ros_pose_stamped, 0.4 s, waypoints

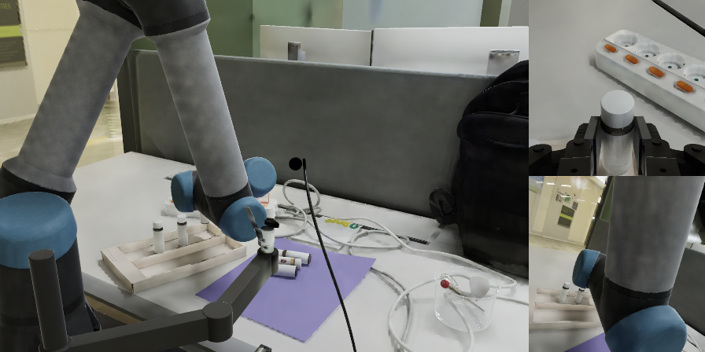R 524 124 103, 39 78 -50, 90 -44 0, 21. Camera -352 -606 566, 79 51 -33, 54 -84 0
pose: {position: {x: 0.5242, y: 0.1240, z: 0.1035}, orientation: {x: -0.735, y: -0.456, z: -0.426, w: 0.264}}
gripper: {position: 0.0214}

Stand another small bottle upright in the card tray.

pose: {position: {x: 0.5244, y: 0.1234, z: 0.0860}, orientation: {x: -0.735, y: -0.456, z: -0.427, w: 0.264}}
gripper: {position: 0.0000}
